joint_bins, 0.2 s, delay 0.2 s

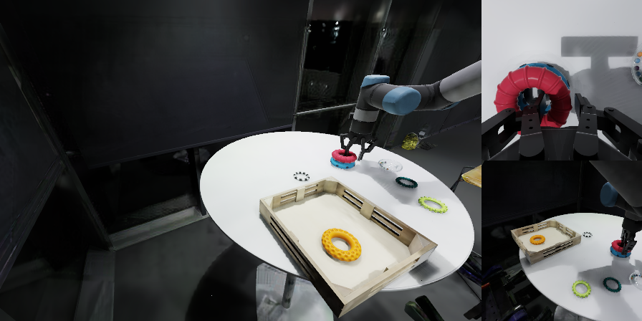R joints -207 -51 87 -126 -90 28, 672 -188 51, 0 0 -100, -82 -58 0, 38. Camera 292 558 430, 76 -43 -49, -50 -87 -2

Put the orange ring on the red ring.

128 125 126 133 128 128 129
